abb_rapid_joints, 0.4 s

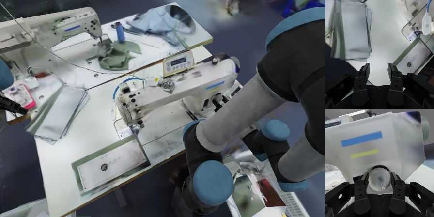R joints -292 -71 145 -74 -22 193, 280 -476 103, 100 1 0, 1 -98 -21, 44. L joints -181 -91 103 -103 -107 42, 482 255 291, 2 -30 -95, -69 -70 20, 38. Camera -28 -13 810, 47 -25 -85, -47 -88 0
T_ROB_R: MoveAbsJ [-292.0,-71.4,145.1,-74.3,-22.2,192.6], vmax, fine, tool0;
T_ROB_R: g_MoveTo 43.7;
T_ROB_L: MoveAbsJ [-180.8,-91.4,102.8,-103.2,-107.4,42.3], vmax, fine, tool0;
T_ROB_L: g_MoveTo 37.9;

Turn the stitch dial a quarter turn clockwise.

T_ROB_R: MoveAbsJ [-291.6,-70.7,144.7,-74.0,-21.6,217.5], vmax, fine, tool0;
T_ROB_R: g_MoveTo 43.4;
T_ROB_L: g_MoveTo 37.8;
